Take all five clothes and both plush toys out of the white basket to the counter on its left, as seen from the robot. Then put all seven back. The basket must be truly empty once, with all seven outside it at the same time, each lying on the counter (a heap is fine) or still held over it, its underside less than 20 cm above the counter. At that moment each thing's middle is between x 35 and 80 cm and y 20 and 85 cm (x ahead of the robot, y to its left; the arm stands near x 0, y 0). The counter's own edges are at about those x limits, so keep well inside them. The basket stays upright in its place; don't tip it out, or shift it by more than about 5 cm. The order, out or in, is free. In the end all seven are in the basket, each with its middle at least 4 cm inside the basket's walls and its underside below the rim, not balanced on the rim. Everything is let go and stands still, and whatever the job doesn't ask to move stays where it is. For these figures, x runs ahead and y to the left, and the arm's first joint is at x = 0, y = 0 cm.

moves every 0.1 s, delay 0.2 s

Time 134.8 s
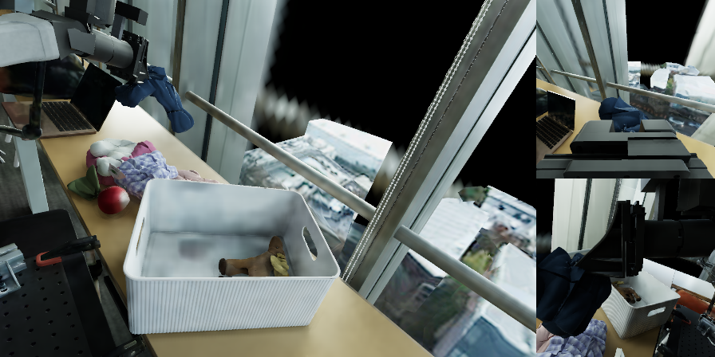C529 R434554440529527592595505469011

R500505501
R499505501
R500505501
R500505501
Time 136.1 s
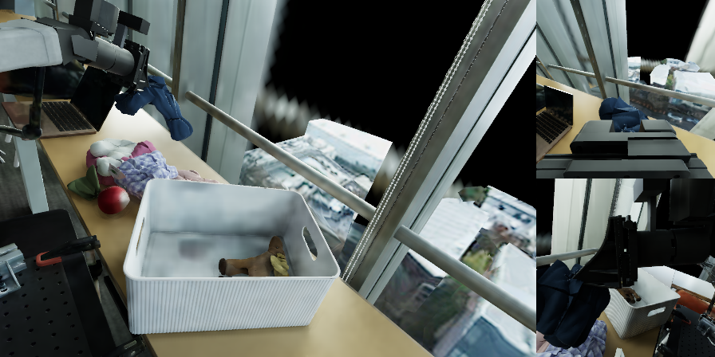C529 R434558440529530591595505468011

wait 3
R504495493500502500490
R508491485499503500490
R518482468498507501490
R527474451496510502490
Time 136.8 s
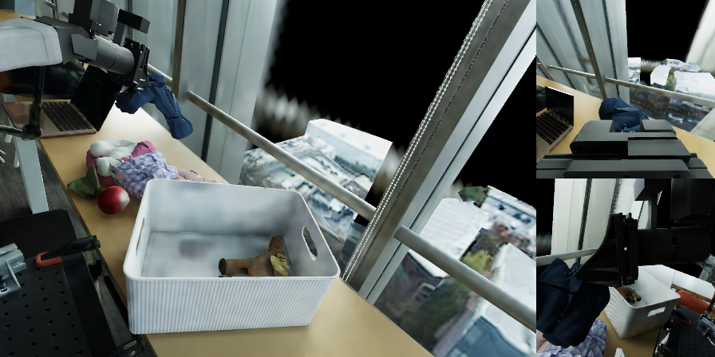C529 R434557440529530591595505468011

R536461431495515502490
R541449419496517502490
R546450414497520502490
R549458413496522502490
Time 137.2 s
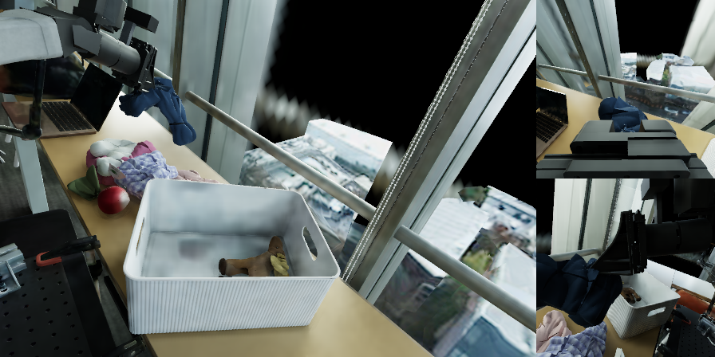C529 R444552427536535586591506459011

R555473417495525502490
R558483421495526502490
R561490424496526502490
R562491425497527501490
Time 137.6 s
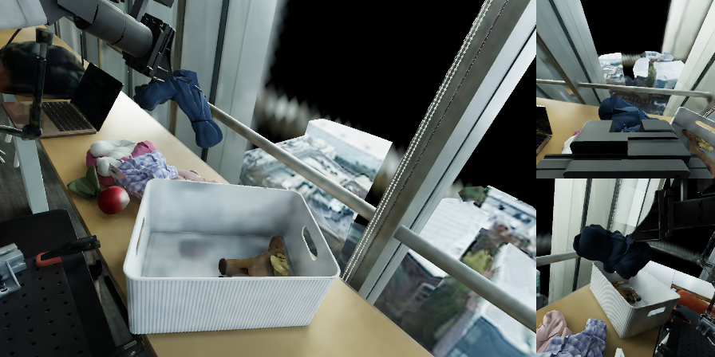C529 R462541405553538576580507441011

R562488426499527500490
R562486427501527498490
R561495436501525498490
R561505444501524499490
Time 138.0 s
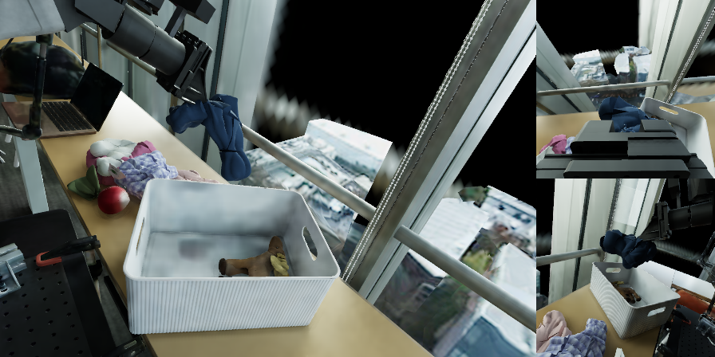C529 R483544387567542561564507424011

R556528464498521501490
R555550484496517504490
R550572503494513506490
R545583512494511507490
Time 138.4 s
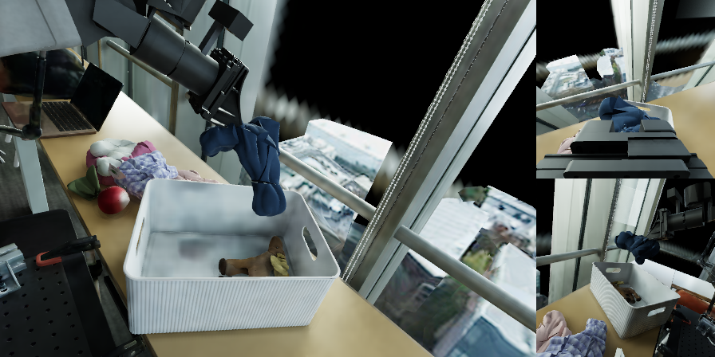C529 R501546370579543544545508411011

R539580513495509505490
R537572512497509503490
R532567511497508501490
R530566507497507501490
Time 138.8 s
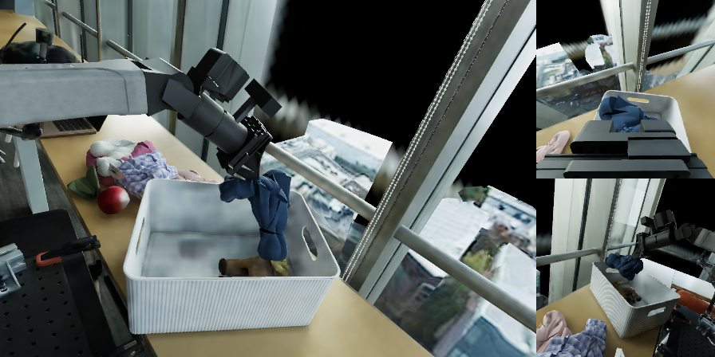C529 R515577375576555533537505407011

R524562504496506501490
R520560501495506502490
R516558498495505502490
R514556497496505502490
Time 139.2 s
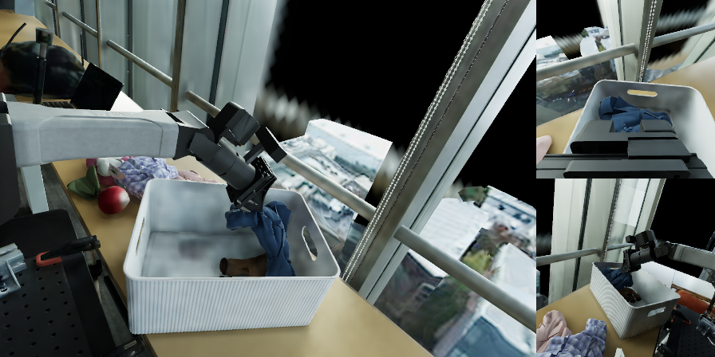C529 R520595379574560530535503406011

R511544496497504500490
R509537494497504500490
R506531492497504500535
R504528490496504501535
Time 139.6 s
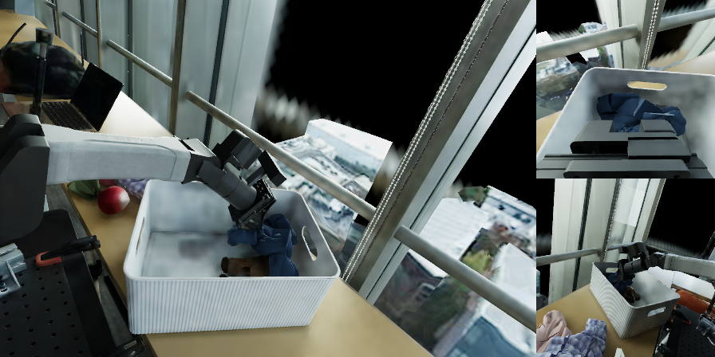C529 R523608381574561529534503406011

R503526489496504502531
R501525488495504502509
R501525488495504502500
R500526487494504503500
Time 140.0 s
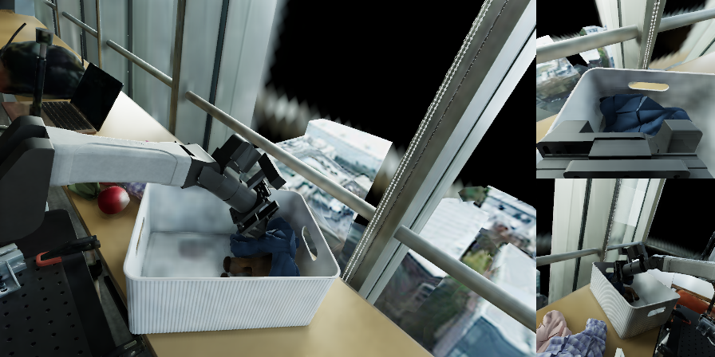C529 R524609381575559529534504406047

R500523488495503503500
R500516491496502502500
R499509494497501502500
R499501499
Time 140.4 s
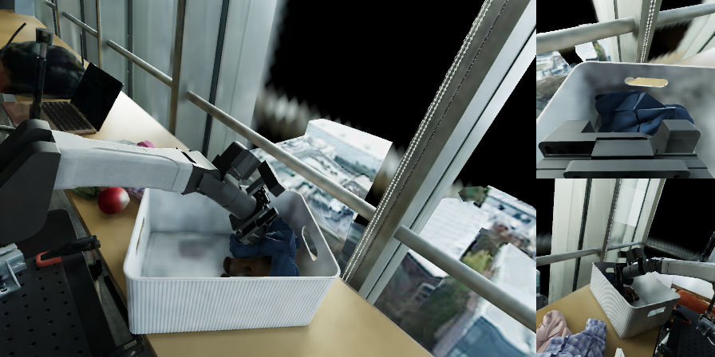C529 R524615378574562525531501405045

R499498501
R499496502
R499496502
R499496502
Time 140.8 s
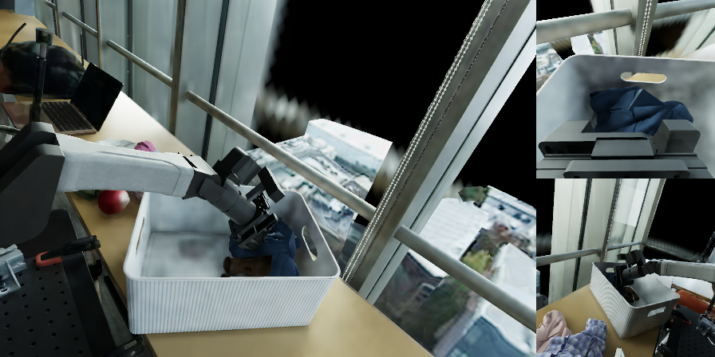C529 R524616378574562524530500405045

R499496502
R499496502
R499497502
R499498502
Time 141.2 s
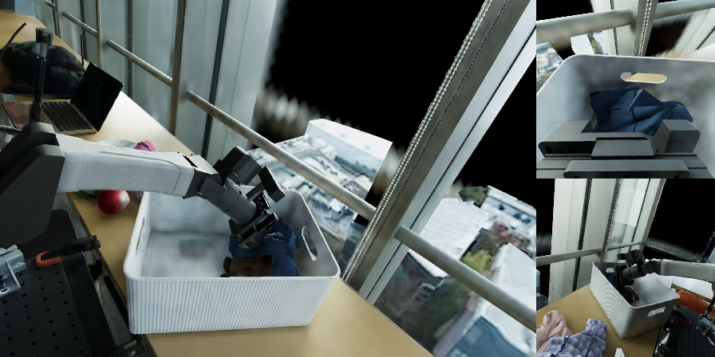C529 R524616378574563523530500405045

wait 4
R497490499
R495481499
R490460497501500499500
R486438495
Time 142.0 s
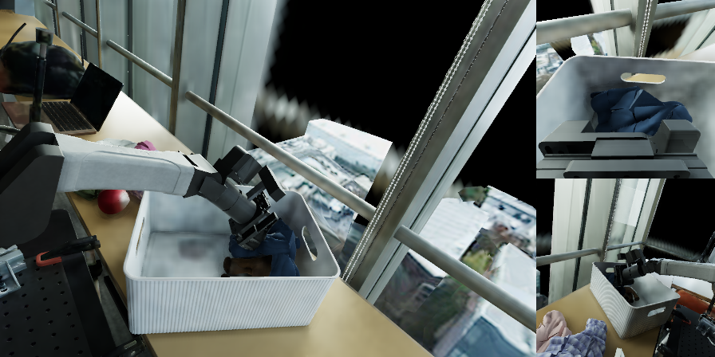C529 R524616377574563523530499405045

R486412495507501494500
R487388497513502489500
R483385502516502488500
R479395506517502489500
